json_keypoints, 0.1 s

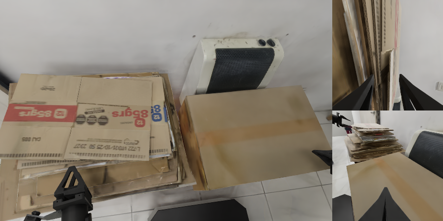R 364 -268 154, 46 87 -20, 88 -47 1, 0. L 375 502 184, 94 18 -30, 31 -2 95, 39. Camera 315 322 733, 38 -15 -92, -12 -99 11
{"right": {"points": [309.4, -372.3, 177.7, 355.5, -263.7, 153.7, 373.2, -273.1, 153.8]}, "left": {"points": [262.9, 481.0, 220.1, 384.5, 501.6, 211.6, 366.0, 502.8, 155.5]}}

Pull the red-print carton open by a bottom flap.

{"right": {"points": [309.5, -372.3, 177.8, 355.8, -263.8, 153.9, 373.4, -273.1, 154.0]}, "left": {"points": [267.6, 486.1, 225.0, 389.3, 507.1, 217.9, 371.0, 508.6, 161.1]}}
